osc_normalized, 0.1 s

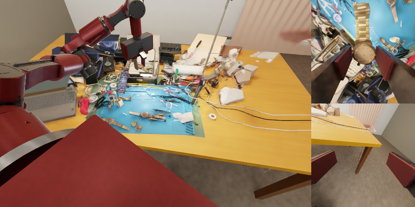R 428 -425 89, 94 -1 -33, 9 -95 29, 92. L 571 504 196, 0 -1 -100, -99 17 -1, 40. Base. Head 37 49. Camera 81 35 656, 53 39 -75, 60 -80 0

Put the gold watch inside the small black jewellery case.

[0.000, 0.000, 0.000, 0.000, 0.000, 0.000, -0.99, 0.102, 0.099, -0.051, -0.008, 0.006, 0.212, 1.00, 0.000, 0.000, 0.000, 0.000, 0.000]
